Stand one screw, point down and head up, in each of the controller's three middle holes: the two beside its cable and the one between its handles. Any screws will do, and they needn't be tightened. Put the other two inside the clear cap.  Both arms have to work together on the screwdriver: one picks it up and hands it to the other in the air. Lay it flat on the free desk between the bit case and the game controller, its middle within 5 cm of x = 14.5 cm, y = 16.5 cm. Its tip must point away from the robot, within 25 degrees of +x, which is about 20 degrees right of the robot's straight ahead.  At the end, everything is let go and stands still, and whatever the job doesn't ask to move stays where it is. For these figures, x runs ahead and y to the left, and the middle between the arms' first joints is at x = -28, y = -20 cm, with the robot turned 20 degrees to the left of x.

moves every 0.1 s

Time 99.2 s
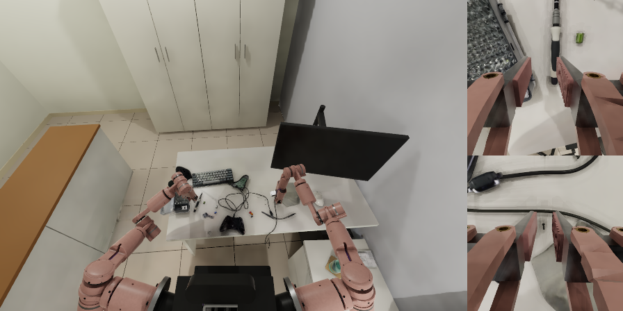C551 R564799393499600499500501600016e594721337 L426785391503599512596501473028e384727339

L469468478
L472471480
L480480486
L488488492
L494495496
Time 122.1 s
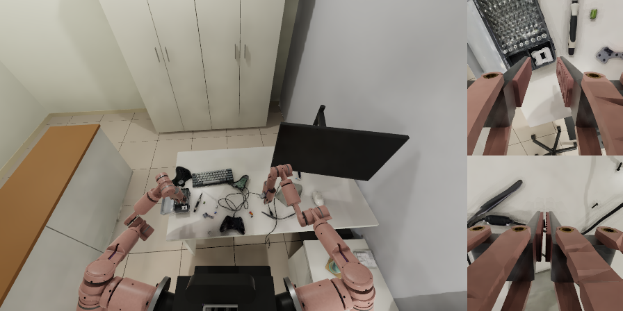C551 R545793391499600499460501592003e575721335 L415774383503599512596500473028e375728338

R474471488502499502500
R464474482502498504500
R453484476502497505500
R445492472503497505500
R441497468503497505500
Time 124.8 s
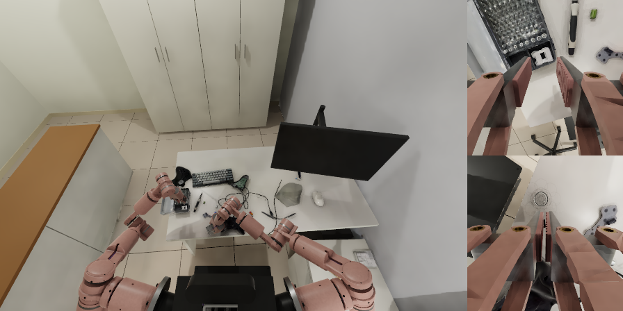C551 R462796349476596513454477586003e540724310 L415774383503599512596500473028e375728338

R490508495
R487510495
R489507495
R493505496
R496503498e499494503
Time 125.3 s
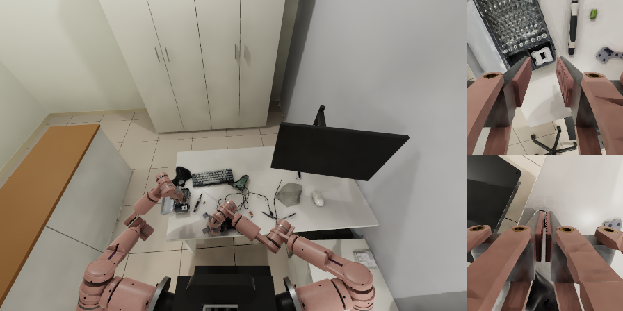C551 R457799347476596512454477586003e536719309 L415774383503599512596500473028e375728338

R497502499e501494504
hold
hold
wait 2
R500500499
R500501498
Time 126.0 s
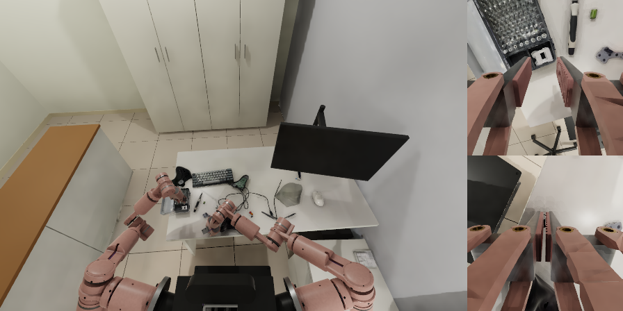C551 R457799347476596513454477586003e536718309 L415774383503599512596500473028e375728338

R500501498
hold
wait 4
R500501499
R501501497
R501501497
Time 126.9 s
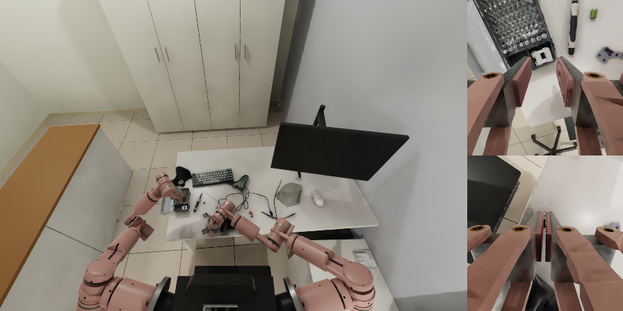C551 R456799347476596513453476585003e536719309 L415774383503599512596500473028e375728338

R500501497
hold
hold
hold
hold
R500500500500499500514
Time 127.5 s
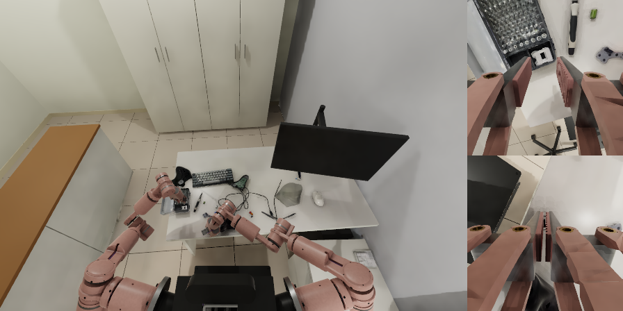C551 R456799346476596513453476585004e536719309 L415774383503599512596500473028e375728338

R500500500500500500506
hold
hold
hold
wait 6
R500496500
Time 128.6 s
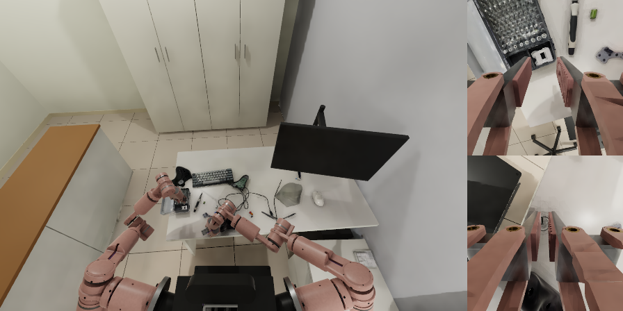C551 R456799346476596513454476585008e536719309 L415774383503599512596500473028e375728338

R500491500
R503481503
R506473505
R517469512500500499506
R526468518499500498506
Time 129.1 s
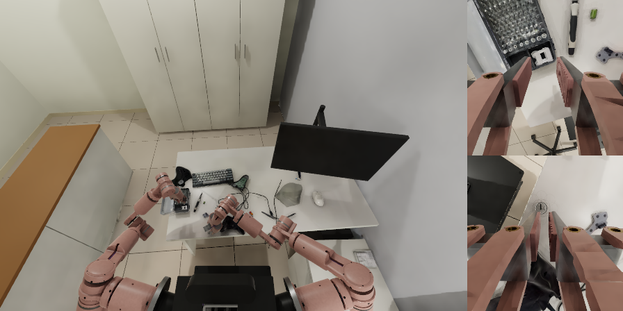C551 R462788348477597512453479586010e540719313 L415774383503599512596500473028e375728338

R538472527499500498505
R546476532499501497500e529497530
R554487537499501496500e532497530
R558494540499501496500
R559498539498501496500
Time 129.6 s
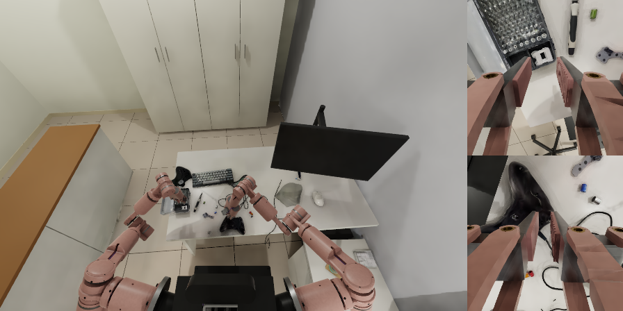C551 R489779366484598509452484586013e555718326 L415774383503599512596500473028e375728338

R559499539498501496500
R558500539499501496500
R558500539499501495500
R559502538498501495500
R559503538498501496500
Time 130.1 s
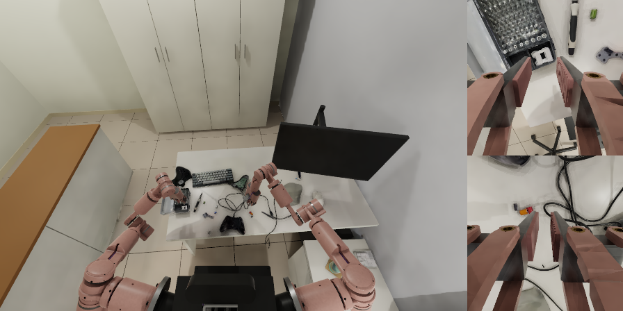C551 R521780385492600505451492587013e569714335 L415774383503599512596500473028e375728338

R554509535498502497500
R548515531498502497500
R537521523499501497500
R528525517
R517525510499500499500
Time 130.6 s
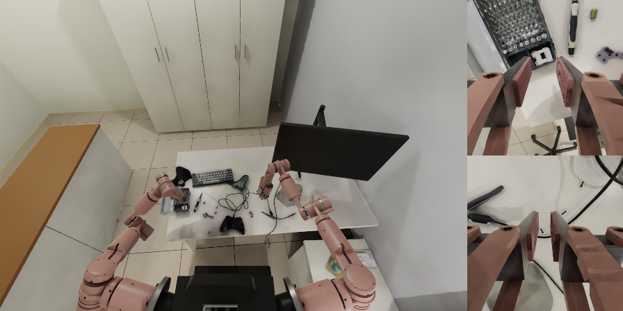C551 R541791398496600503452496588013e575709339 L415774383503599512596500473028e375728338

R509523504e494497500
R502517501
R503514501
R503511501
R503509501
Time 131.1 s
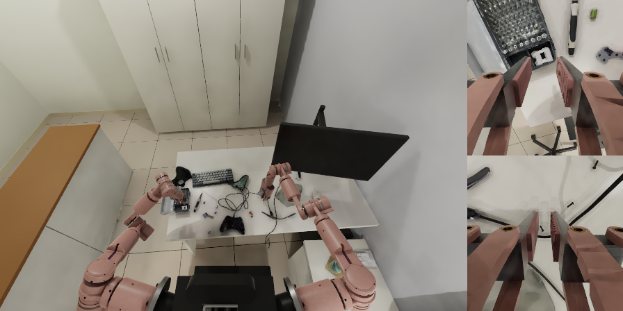C551 R543798400497600503452496588013e574708339 L415774383503599512596500473028e375728338

R503506501
R502504501
R501502501
hold
hold
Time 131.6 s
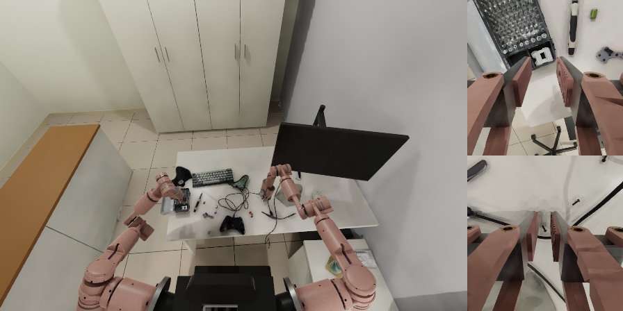C551 R545800399497600502452496588013e573707339 L415774383503599512596500473028e375728338

hold
hold
R501502501
R503504502
R503505502e503505500
R503506502501500500500e504506500
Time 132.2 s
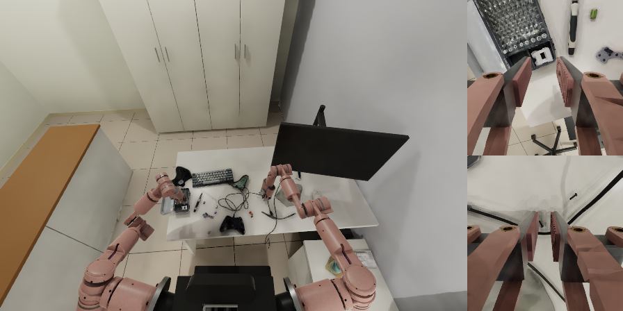C551 R545801401497600504452495587013e572707339 L415774383503599512596500473028e375728338

R501505501e504503500
R502504500
R502501500
hold
hold
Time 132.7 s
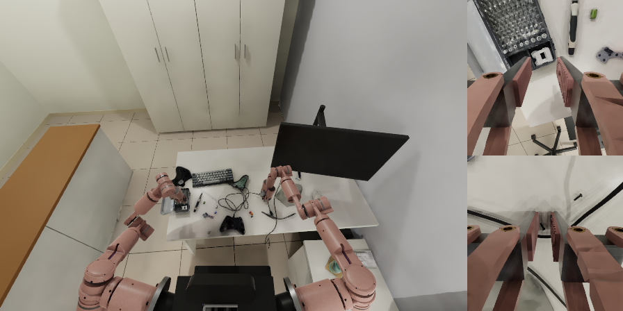C551 R546803401497600504451495587013e573708339 L415774383503599512596500473028e375728338

hold
hold
R501501500500500500496
R502502500
R502502500
R503503500
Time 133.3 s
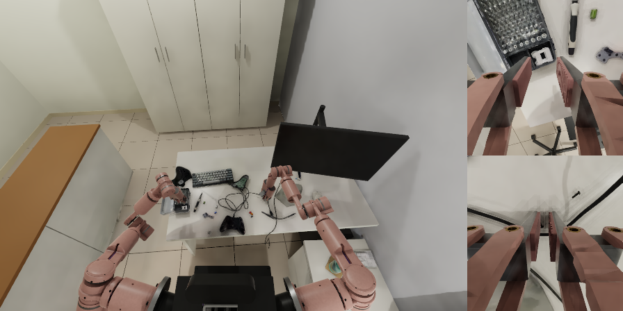C551 R546803401496600504452494587009e574708339 L415774383503599512596500473028e375728338

R502502500
hold
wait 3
R501501499
R501502499
R502503499
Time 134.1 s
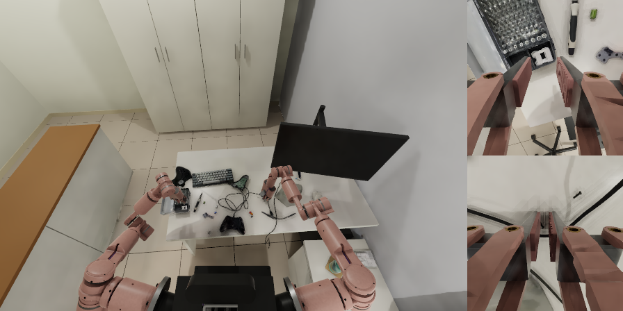C551 R546804401496600504451494587009e575710339 L415774383503599512596500473028e375728338

R501502499
hold
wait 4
R500501500
hold
R500501500
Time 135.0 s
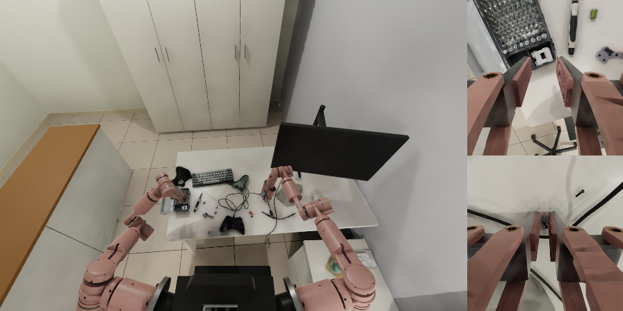C551 R547804401496600504452494588009e575710338 L415774383503599512596500473028e375728338

hold
hold
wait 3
R500501500500500500495
R500501500500500500495
R502500499500500500495
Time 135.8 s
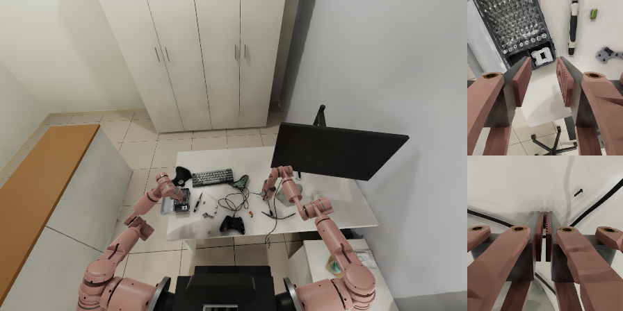C551 R546804401496600504452494588003e575710339 L415774383503599512596500473028e375728338

R501498498
hold
hold
R499500500500500500509
hold
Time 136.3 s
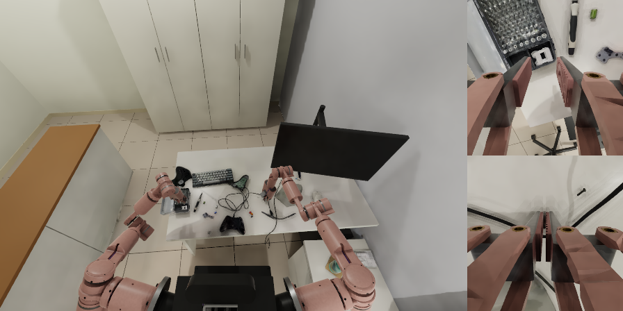C551 R547804401496600504452494587003e576712338 L415774383503599512596500473028e375728338

hold
hold
R499497500
R499494500
R498490499
R497487499
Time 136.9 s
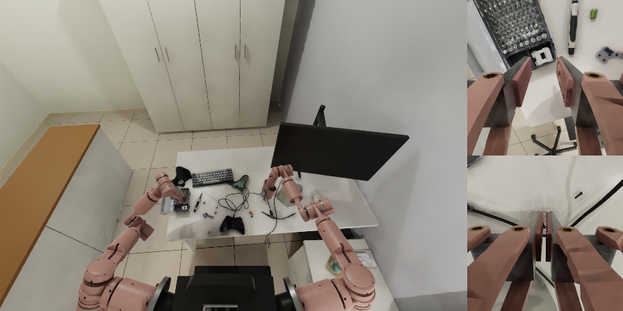C551 R546801400496600504452495587003e577712338 L415774383503599512596500473028e375728338

R498489499
R498492499
R499496501
hold
hold
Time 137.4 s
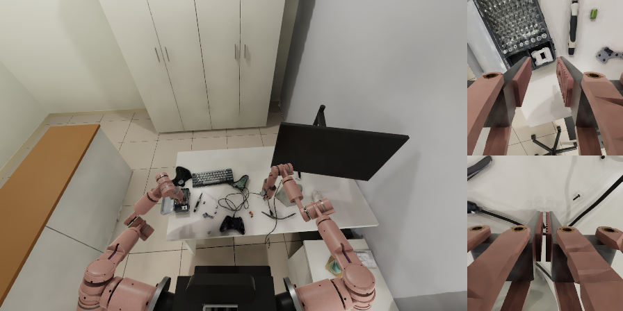C551 R546798399496600504452495588003e578713338 L415774383503599512596500473028e375728338

hold
hold
R498500497
R495501494
R490504488
R487505482
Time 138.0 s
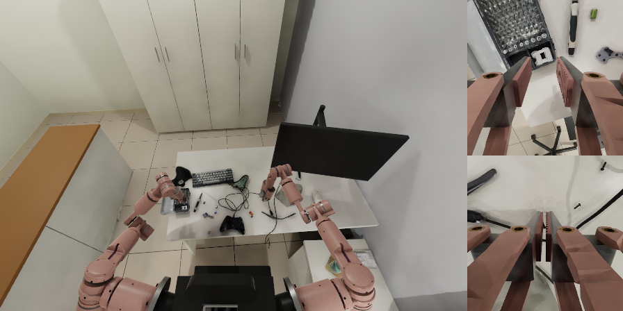C551 R543799396496600504452494588003e579716337 L415774383503599512596500473028e375728338

R487506484
R489507487
R493507492
R497508495
R498506497
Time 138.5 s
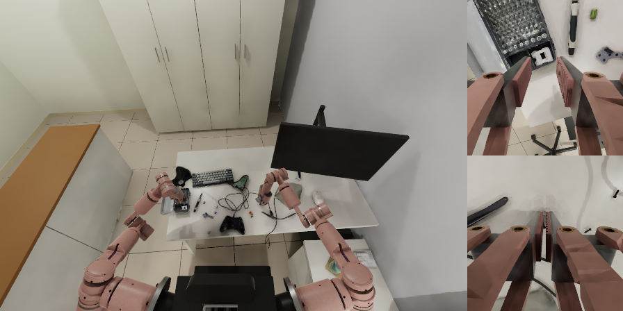C551 R539802391496600504452495588003e579722335 L415774383503599512596500473028e375728338

R499504499
R499501500500500500514
R500500500500500500511
R500500500500500500507
hold
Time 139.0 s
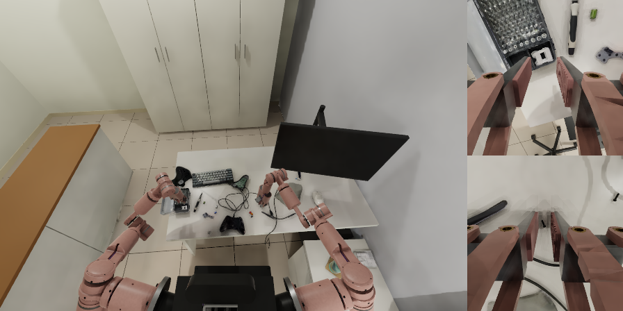C551 R538802391496600504452494588013e578722335 L415774383503599512596500473028e375728338

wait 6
R500501500500496500500
R501501500499492499500
R501500500499488498500
R500500500498485499500
R501500500498485499500
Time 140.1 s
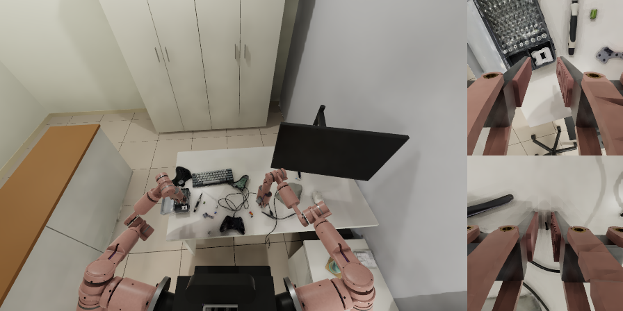C551 R539804390497600500435498576013e576719336 L415774383503599512596500473028e375728338

R501500500498485498500
R501501500499488499500
R500502500499492499500
R500503500500496499500
R499502499e500502499
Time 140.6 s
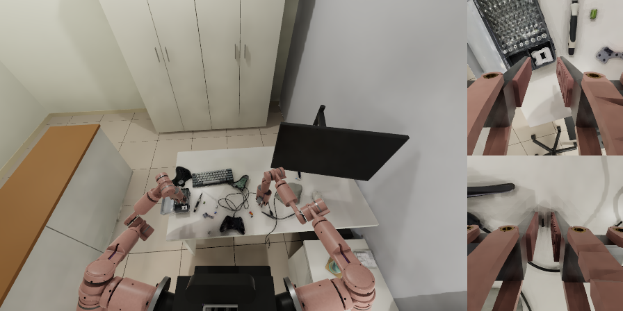C551 R539804391499600500423500564013e573714336 L415774383503599512596500473028e375728338

hold
hold
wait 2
R500500500500500500495
R500500500500500500495
R500500500500500500495
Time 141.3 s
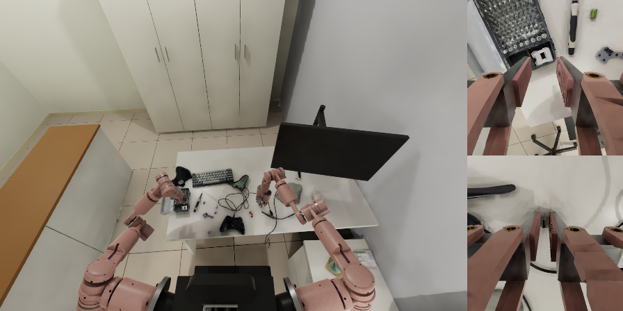C551 R539804391499600500424500565010e573715336 L415774383503599512596500473028e375728338

R500500500500500500495
R500501499500500500495
R500500500
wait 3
R500500500500500500509
R500497500
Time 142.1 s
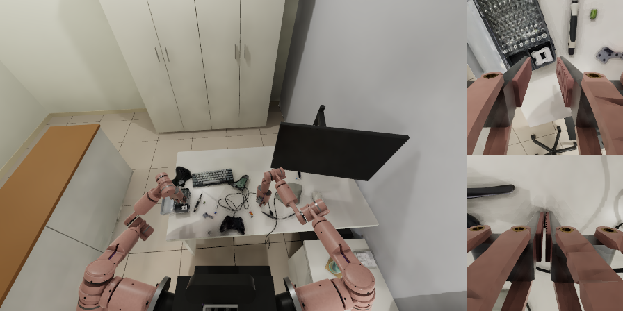C551 R539804391499600500424500564003e573715336 L415774383503599512596500473028e375728338

R500495500
R500491501
R500488500
R500490501
R500493501
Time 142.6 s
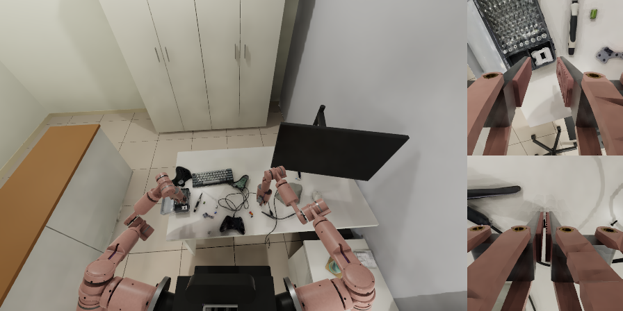C551 R539801390500600499423500564003e574715337 L415774383503599512596500473028e375728338

R500496500
hold
hold
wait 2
R500495500
R500490500
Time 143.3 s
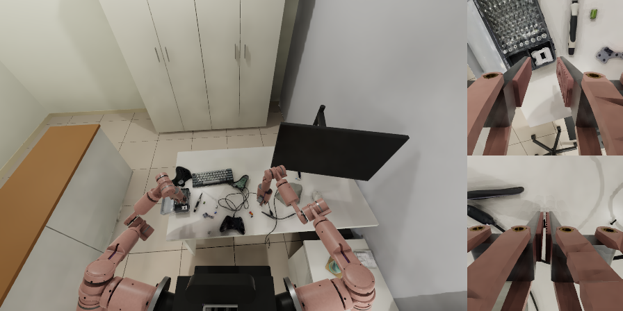C551 R540799390500600499424501564003e575715337 L415774383503599512596500473028e375728338

R494481498500501501500
R489474495
R479472490502502502500
R470473485502503503500
R459482479502503504500
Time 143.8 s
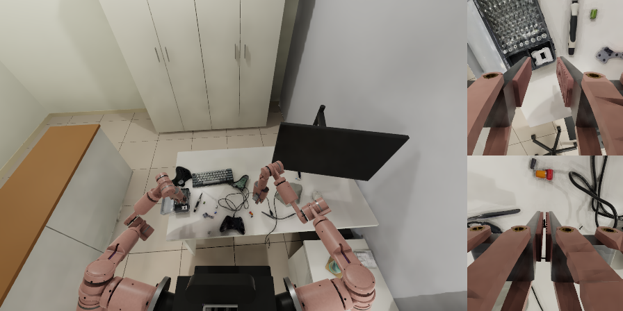C551 R529785386496600502427496568003e573714336 L415774383503599512596500473028e375728338

R450489474503504505500
R445495471503504505500
R444499470502505505500
R444500469502505506500
R444500469502504506500
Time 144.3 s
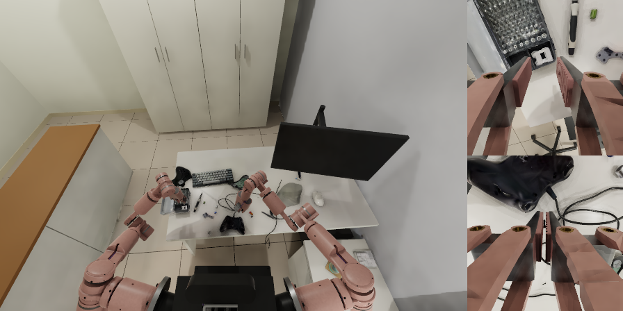C551 R500783371486599507435486575003e561719329 L415774383503599512596500473028e375728338

R444501469502504506500
R443500469502505506500
R448505471501504505500
R454510474501504504500
R465515479501503503500
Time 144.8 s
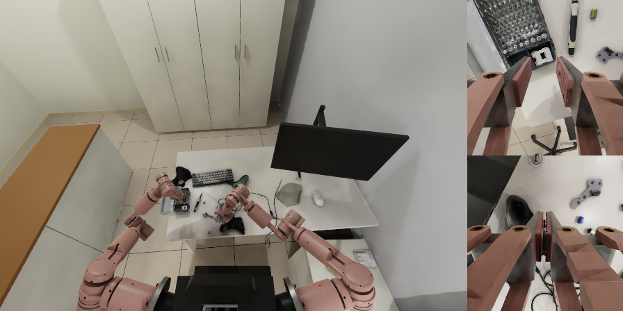C551 R472785357478597512444477580003e547721320 L415774383503599512596500473028e375728338

R474518484501501503500
R485515490
R491512493
R493509495
R493507494
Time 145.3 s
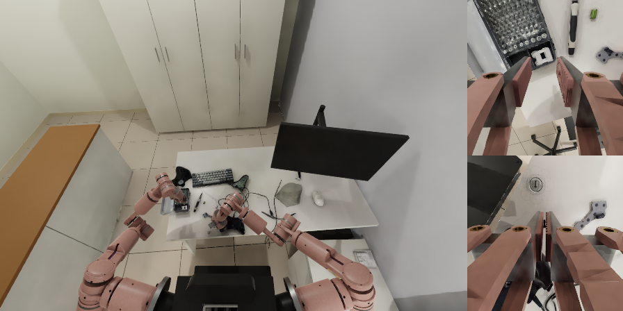C551 R465792353476596513445476580003e543722315 L415774383503599512596500473028e375728338

R494505495
R495503496
R497502498
hold
hold
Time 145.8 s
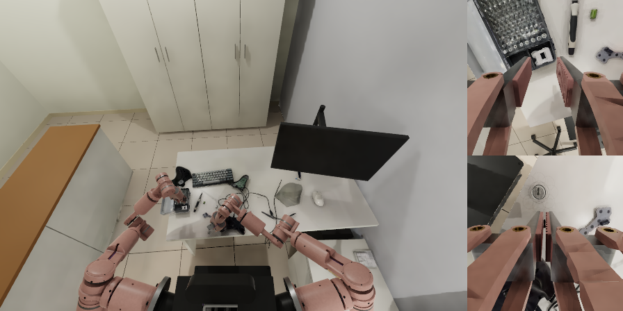C551 R464794351476596513445476580003e542722314 L415774383503599512596500473028e375728338

hold
R497502498
R493505495
R489508491
R485510489
R488508490
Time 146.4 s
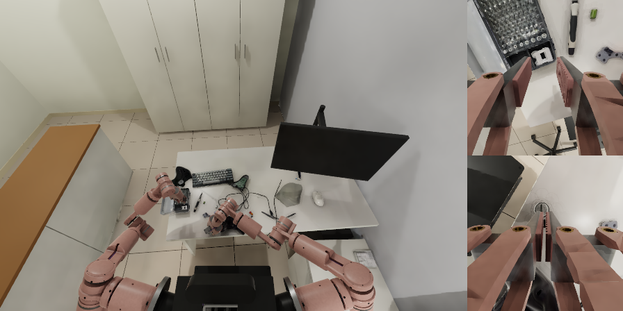C551 R459798348476596512445476580003e538720311 L415774383503599512596500473028e375728338

R491506492
R495504496
R497502497
R498501499e499494502
Re499494502
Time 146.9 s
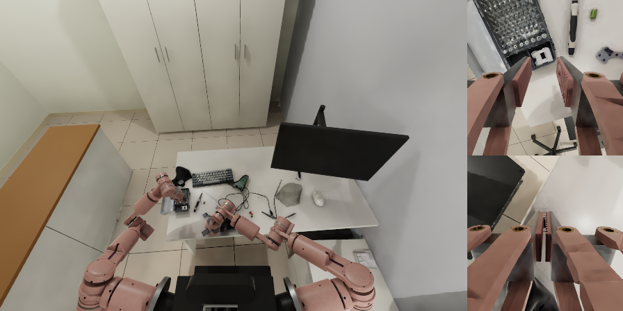C551 R456800345476596512445476580003e536717310 L415774383503599512596500473028e375728338

hold
hold
hold
hold
hold
R501500501
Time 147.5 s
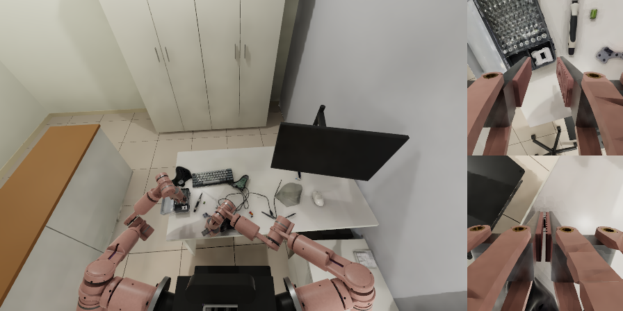C551 R456800346476596512445476580003e536716310 L415774383503599512596500473028e375728338

hold
R501500502
R501500502
hold
hold
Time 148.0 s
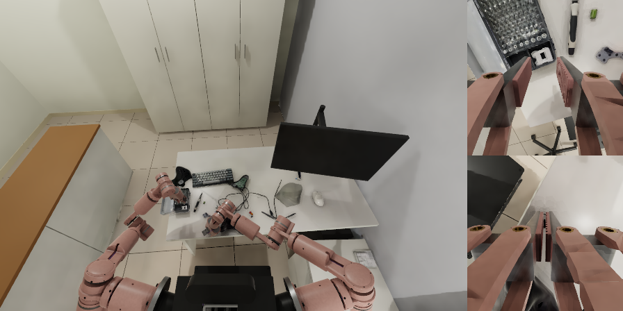C551 R457800346477596513445476580003e536717310 L415774383503599512596500473028e375728338

hold
hold
R500500500500501500514
R500500500500501500506
hold
hold
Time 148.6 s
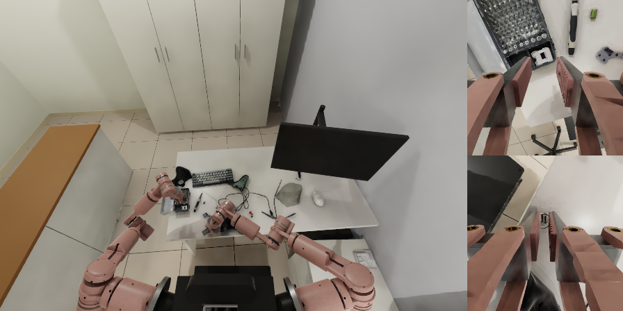C551 R457800346477596513446476581008e536717310 L415774383503599512596500473028e375728338

hold
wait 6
R500495500
R500490500
R502481502500502500500
R505474504499505500500
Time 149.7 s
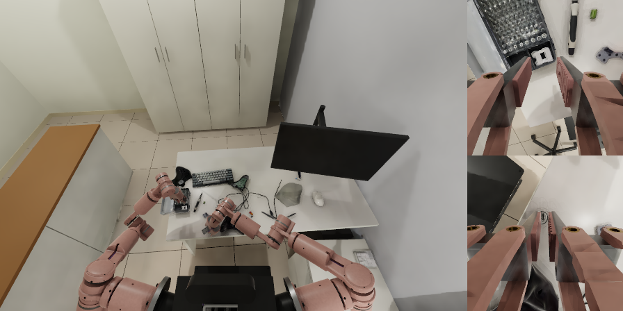C551 R458794347477597513448477582008e537716312 L415774383503599512596500473028e375728338

R514470512499514500507
R523468518499521500507
R534473525499530501505
R542478531499538502500
R549488535499543502500e523509518
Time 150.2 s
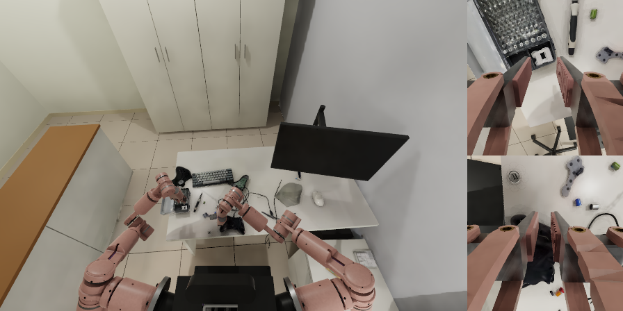C551 R475779359485597521500479598013e544718318 L415774383503599512596500473028e375728338

R551494537500546503500e523511516
R553498538502546505500
R553500537503546506500
R554501537504546507500
R553501537505546508500
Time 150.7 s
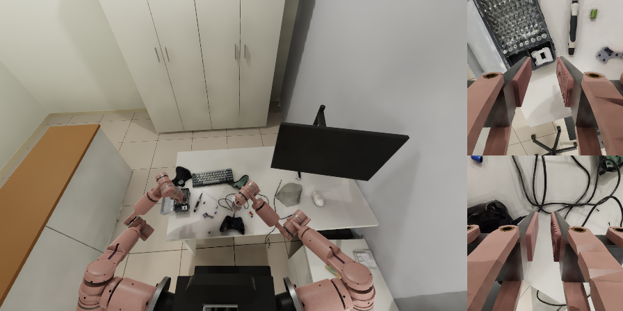C551 R503778378498594533579480559013e556726323 L415774383503599512596500473028e375728338

R554504537507546510500
R553505536508545511500
R548512533507539510500
R542518530507534509500
R533524523506526507500
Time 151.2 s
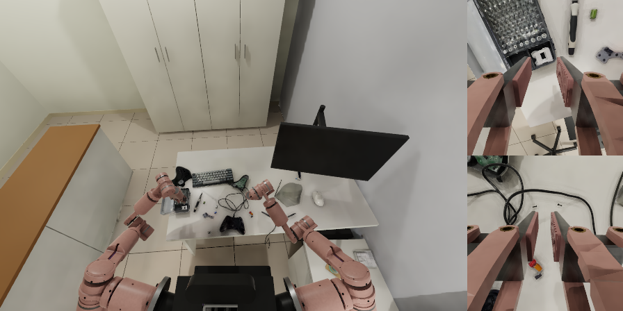C551 R528784396510590543599495487013e564735322 L415774383503599512596500473028e375728338

R525528517505519506500
R515527510503511503500
R507524505501504501500
R503518504
R502514503
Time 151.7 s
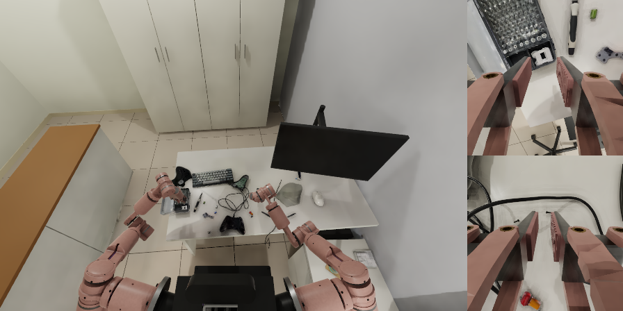C551 R533795401512588546596501472013e567740319 L415774383503599512596500473028e375728338

R502510504
R502508506
R502505505
R501503503
R500502502
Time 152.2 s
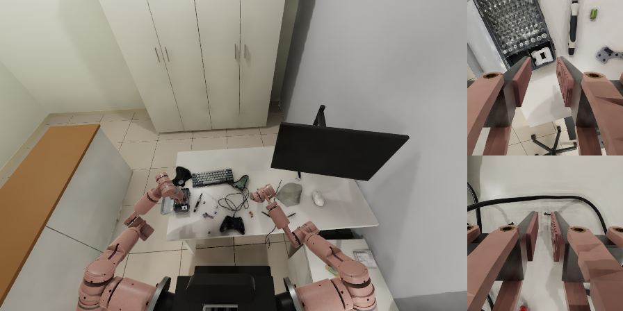C551 R535800403513588545596500472013e567740319 L415774383503599512596500473028e375728338

hold
hold
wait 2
R502501503
R503502505500501500500
R504504507500502500500
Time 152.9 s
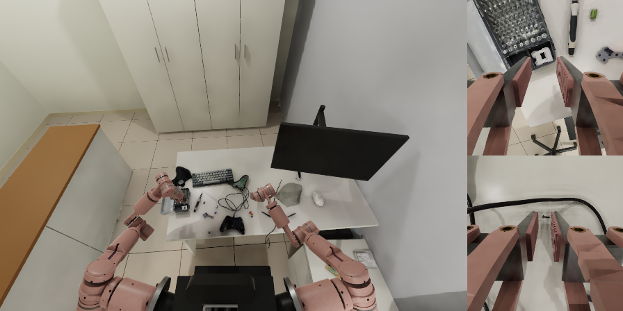C551 R535800404513589545596500471013e567740320 L415774383503599512596500473028e375728338

R505505509500503500500
R504505507
R501503504
R501502502
R500500500
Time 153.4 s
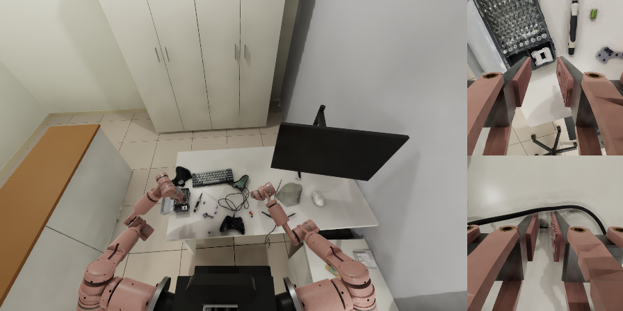C551 R537802407514589544595500469013e566738321 L415774383503599512596500473028e375728338

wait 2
R500501500
R499502500
R499503501
R499503501
R499502500
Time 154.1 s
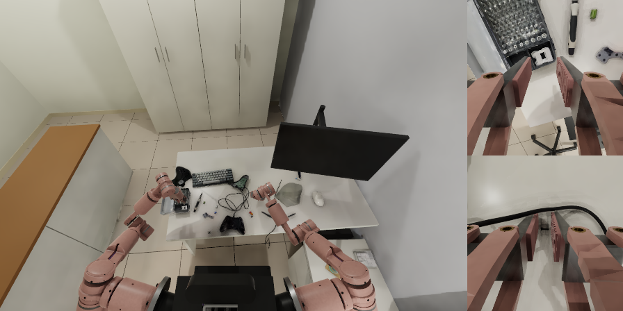C551 R537803407514588545595500469013e566738321 L415774383503599512596500473028e375728338

R500502500
hold
hold
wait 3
R499501500
hold
